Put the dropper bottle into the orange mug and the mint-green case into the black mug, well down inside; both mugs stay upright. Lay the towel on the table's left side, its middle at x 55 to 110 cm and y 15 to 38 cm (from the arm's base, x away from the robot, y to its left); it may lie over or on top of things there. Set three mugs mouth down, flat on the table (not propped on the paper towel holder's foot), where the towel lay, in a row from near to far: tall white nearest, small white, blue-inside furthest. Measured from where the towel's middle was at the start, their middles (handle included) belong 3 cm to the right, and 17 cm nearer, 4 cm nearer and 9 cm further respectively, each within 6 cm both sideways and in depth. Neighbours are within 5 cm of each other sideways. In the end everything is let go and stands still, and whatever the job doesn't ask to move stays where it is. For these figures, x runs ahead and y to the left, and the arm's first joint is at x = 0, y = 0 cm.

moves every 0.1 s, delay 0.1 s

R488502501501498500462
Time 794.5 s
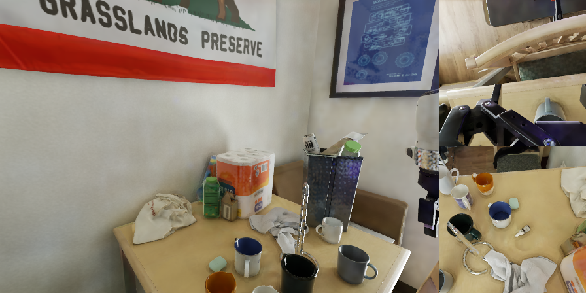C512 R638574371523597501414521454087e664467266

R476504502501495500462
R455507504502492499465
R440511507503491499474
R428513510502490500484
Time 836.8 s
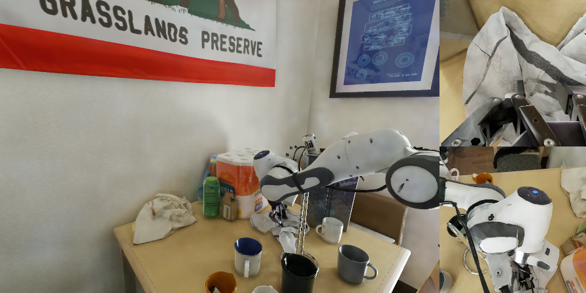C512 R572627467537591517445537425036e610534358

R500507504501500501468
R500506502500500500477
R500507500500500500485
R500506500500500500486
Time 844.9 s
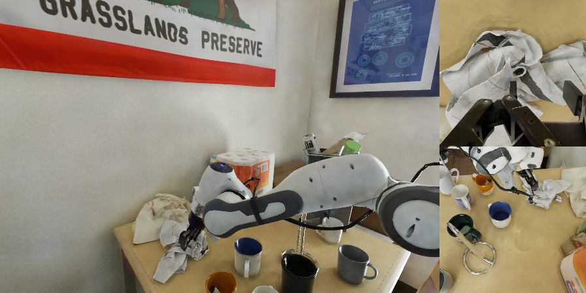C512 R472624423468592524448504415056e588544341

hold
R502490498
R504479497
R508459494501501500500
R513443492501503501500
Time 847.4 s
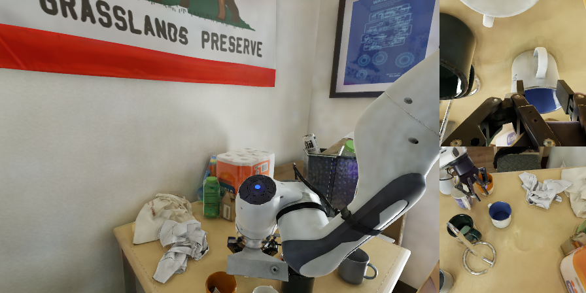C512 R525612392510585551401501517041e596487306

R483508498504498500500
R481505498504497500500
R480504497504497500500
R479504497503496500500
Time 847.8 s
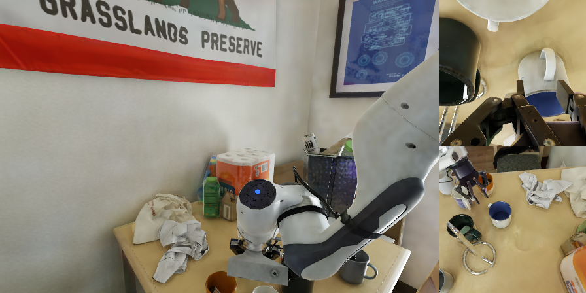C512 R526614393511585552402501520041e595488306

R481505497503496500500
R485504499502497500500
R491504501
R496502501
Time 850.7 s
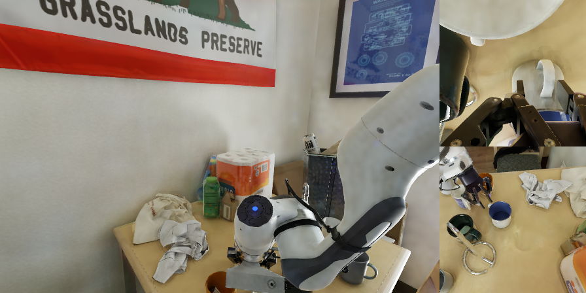C512 R525623396510584554401501517042e590494309

R491513512
R491511510
R490508508
R491507507
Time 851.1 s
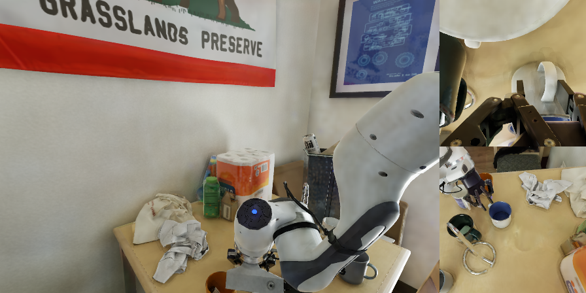C512 R525625398510584554401501517042e589496309

R491506507
R491507507
R492507506
R495506505
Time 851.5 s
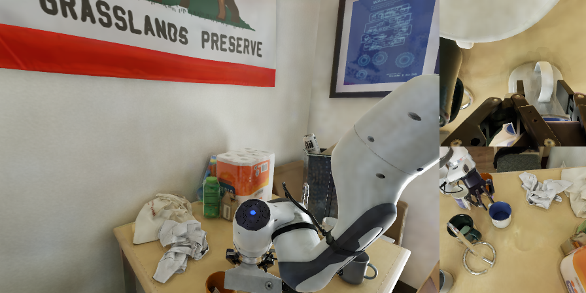C512 R523625398510583554401500517042e588497310

R497503504
R499500503
R501497502
R502497501
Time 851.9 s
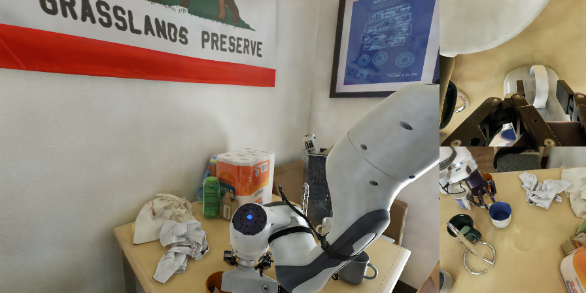C512 R522627399509583555401500517042e587499310

R502497500
R502498498
R502498497
R501498497
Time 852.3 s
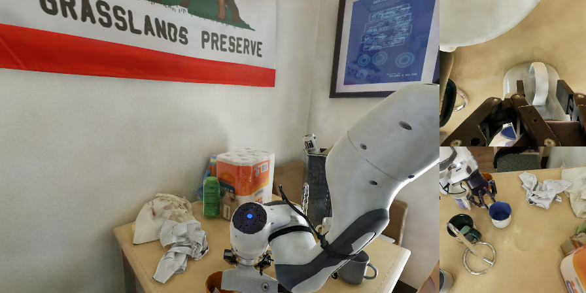C512 R522627400509583555402499517042e587499310

R502498497
R502498497
R502498497
R502498497500500499460
R502498498500500499460
R502499498500501499461
R503499498500501499470
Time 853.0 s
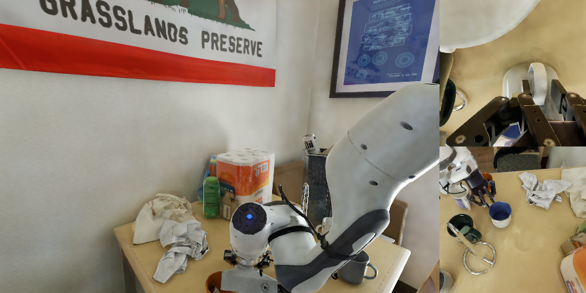C512 R522627400509583556401500517025e587499310

R503499499500501499479
R503499499500501500485
R502499499500501500485
R501499500500501500485
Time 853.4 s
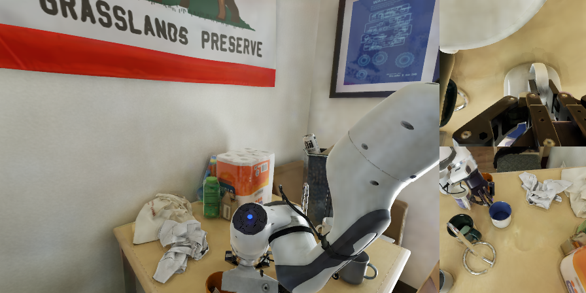C512 R522627400509583556401500517015e587499310

hold
hold
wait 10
R499486500
R499473500
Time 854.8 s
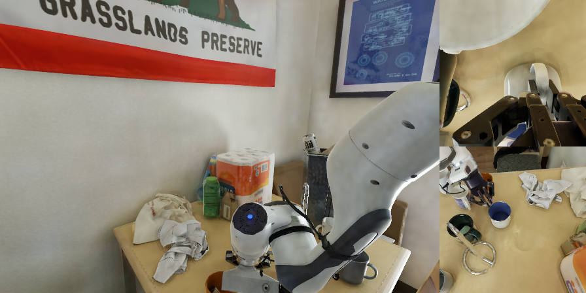C512 R523627399510583555402500518015e587498309

R499464501496494500490
R500460502491489500490
R504467503486483500490
R507476504483480500490
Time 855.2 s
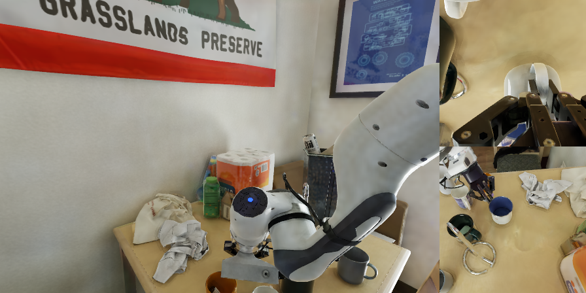C512 R521618400507584553401500513015e591494310

R508483505483477500490
R505487505483476501490
R502490504484475501490
R499491503485474501490
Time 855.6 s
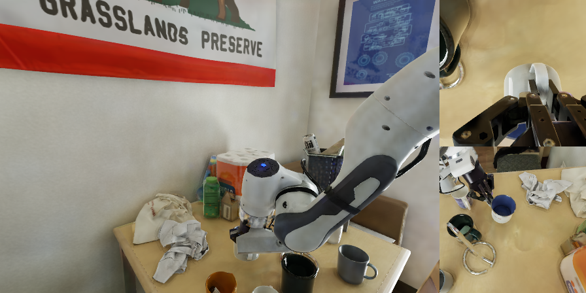C512 R524612403500592539400503494015e601488319

R499491504486474500490
R499491505486475498490
R498490507487475497490
R496489510488475497490
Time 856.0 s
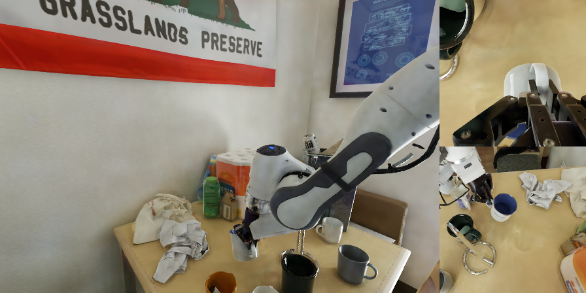C512 R525610403494597523405502469015e608486326

R495490511488475497490
R495492512488475496490
R493495514489475495490
R491499516489476495490
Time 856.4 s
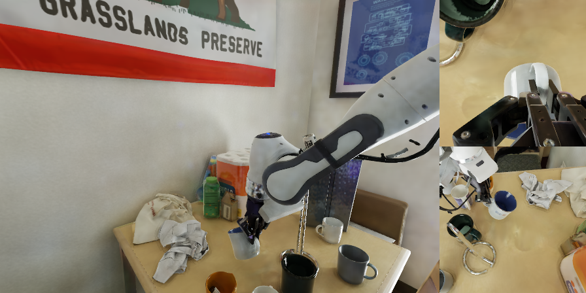C512 R527605403497599510416503446015e612487330

R489501516490476495490
R489503517490476495490
R489503517490476494490
R489503518491477494490
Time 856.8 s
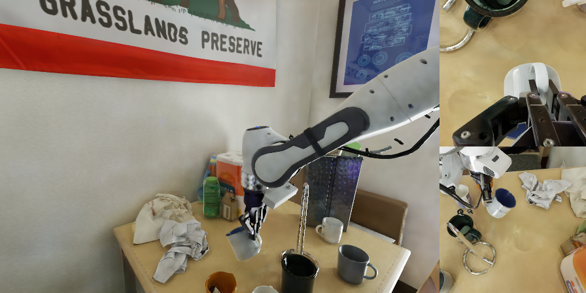C512 R528602404505600499432503427015e611491334

R489503519492477493490
R490503521493477493490
R491504522495476492490
R491505522496476491490
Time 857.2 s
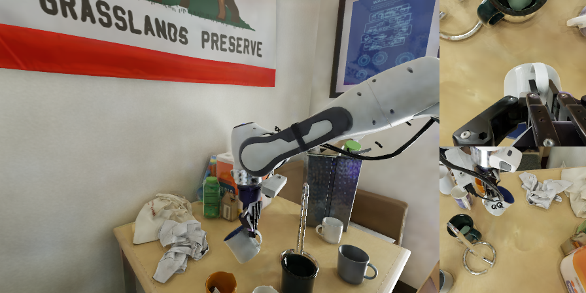C512 R527600404514599491452499413015e607498338

R491505521498476490490
R490506520498476490490
R490506519499476490490
R491506519500476490490
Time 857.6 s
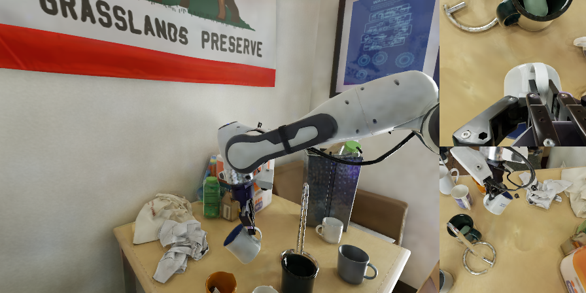C512 R526599405527596491475498403015e601506340

R492507520501476489490
R492507520502476489490
R492507519503476489490
R492508519504476489490
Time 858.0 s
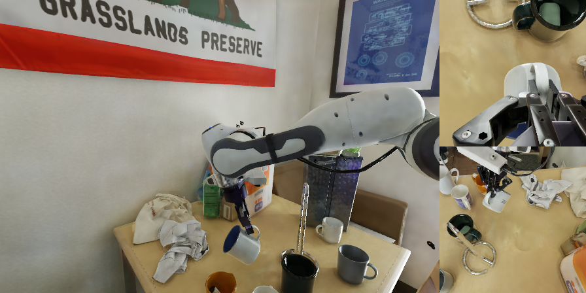C512 R524598405539592497500497400015e594515339

R493507518505476489490
R494507517506476489490
R494506516506476489490
R495505514507476488490e488510488
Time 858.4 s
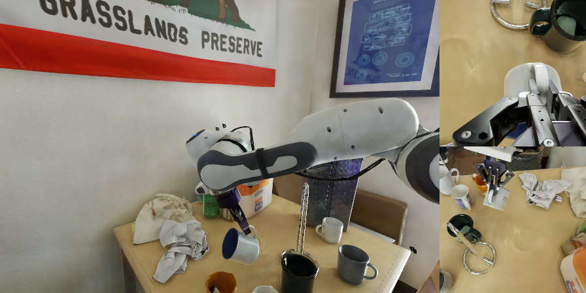C512 R522598405547588510525498403015e588520335

R494505513508476488490
R494506512508476488490
R493508510509475489490
R493508510510474490490
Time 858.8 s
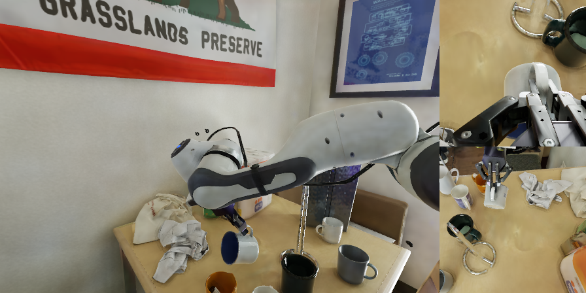C512 R519598404553581525546497411015e585521330

R493507508511474490490
R494504506511474490490
R494503503511474491490
R493504501511473491490
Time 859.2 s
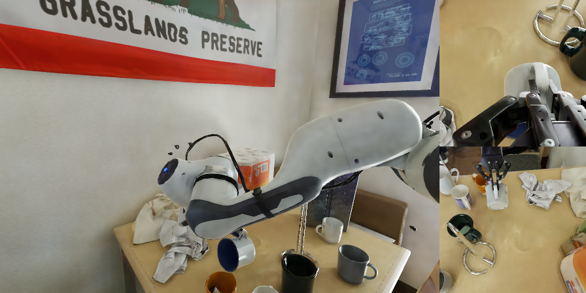C512 R515601403552573544566499425015e584518326

R494506500511475492490
R494508499511477493490
R496515501509482495490
R497521503507486497490
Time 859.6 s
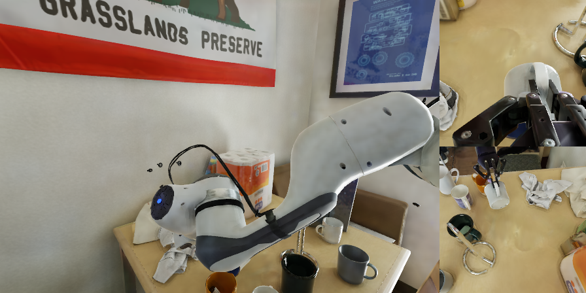C512 R511603400546564561581498441015e583513322

R499517506505491499490
R500511508504494501490
R499505510504496502490
R498502510503496502490
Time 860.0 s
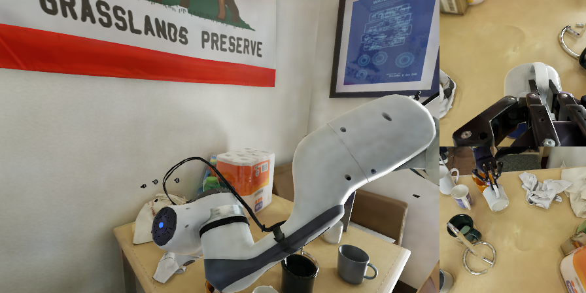C512 R511607399544561566585497447015e583512320

R497501509503497502490
R497501508503497502490
R498502507502498502490
R500502504
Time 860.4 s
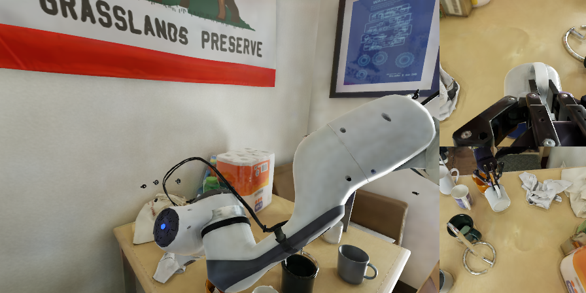C512 R511607401542560568586498448015e583512320

R500501502
hold
hold
hold
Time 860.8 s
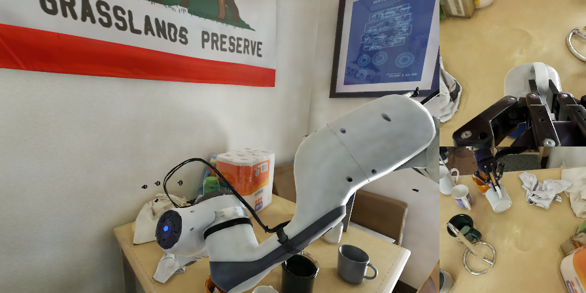C512 R511607402541560569586500449015e583512320

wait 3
R500506500
R500511500
R500515500
R499517500
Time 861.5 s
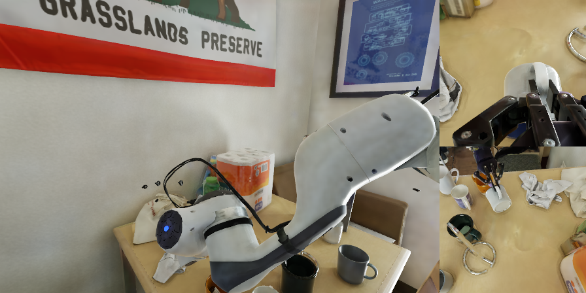C512 R511608401541560569586500449015e584511320

R498517501
R497517502
R497513503
R497510503
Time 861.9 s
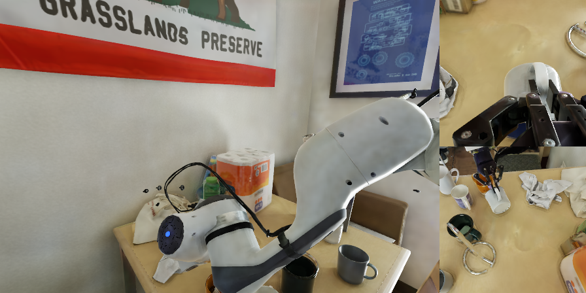C512 R512611401541560569586499449015e583512321

R496508503
R496506503
R496506503501500500520
R496506503501500500520
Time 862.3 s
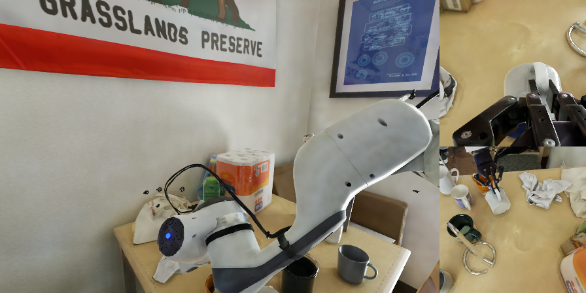C512 R512611401541560569586499449015e583513321

R496506503501500500520
R497507502500500500512
R497507501
R498506500
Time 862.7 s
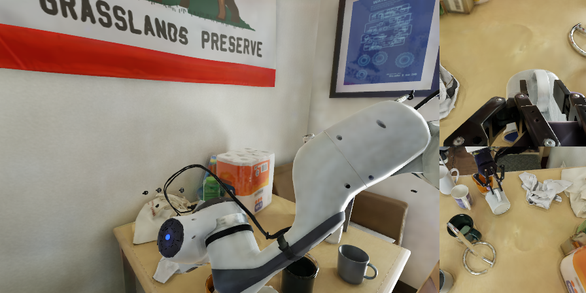C512 R511612402541559569586500450035e583513321

R499504500
hold
hold
R500498499
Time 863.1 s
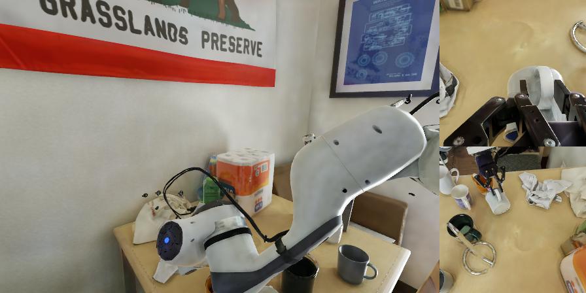C512 R511613402541560569586500449035e582515321

R500498499
R501499499
R501499499
R501499498
R501499498
R501499498
R501499499
R502499499
R502499499
R502499499
R502499499
R502499499
R502499499
R502499499
R502499499
R502498499495500502500
R501498499491500505500
R500498498485500509500
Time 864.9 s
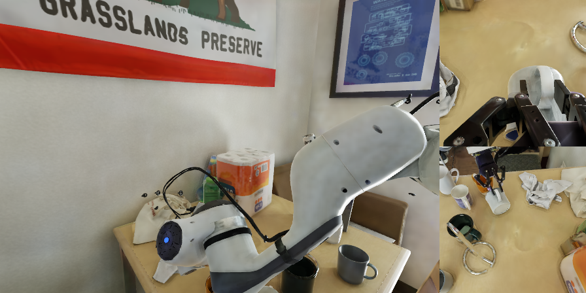C512 R511613402540560569586499450035e583514321

R500498498480500512500
R500498497476500514500
R500498495474500515500
R499499494474500516500
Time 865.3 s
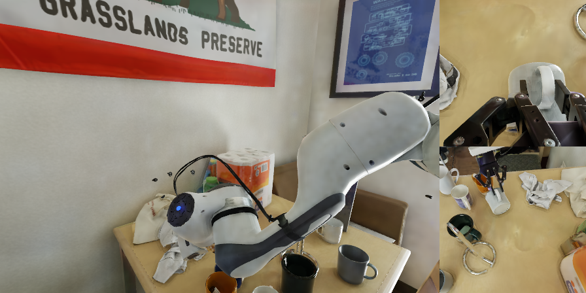C512 R510613402535574557586499449035e587509325

R498500492475500516500
R497500491475500516500
R497500491475500515500
R496500492475500515500
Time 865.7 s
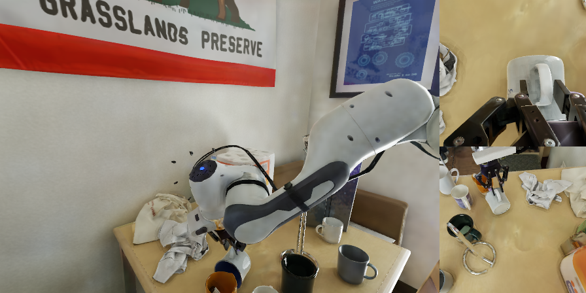C512 R511612402523590537586499449035e595504333

R495499493476499516500
R494499494476499516500
R494499494476500517500
R493499495476500517500
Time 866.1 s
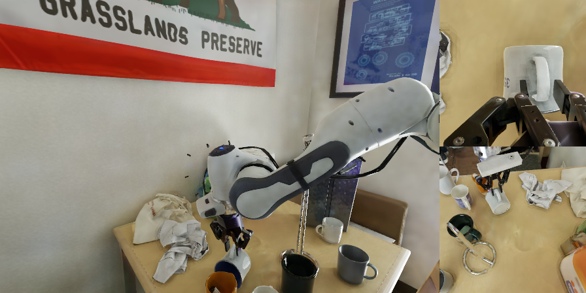C512 R511613400511598514586498449035e602503339

R492499496476500517500
R490501498476500517500
R489503499475501517500
R488503500475501517500
